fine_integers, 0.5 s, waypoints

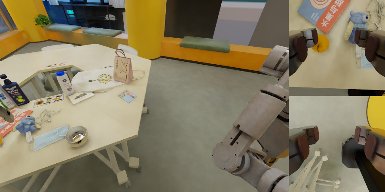R 359 -441 63, 1 0 -100, -100 -1 -1, 101. L 531 772 123, 23 11 -97, 41 -91 -1, 102. Base. Camera 60 0 677, 78 0 -63, 0 -100 -1
35925,-44064,6254,-22309,22074,-115,10100,53062,77166,12301,-29881,-6415,-3892,10200,0,0,0

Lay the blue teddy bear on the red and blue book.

35929,-44055,6256,-22313,22071,-113,10100,53062,77179,12309,-29872,-6407,-3887,10200,1020,-2245,-459
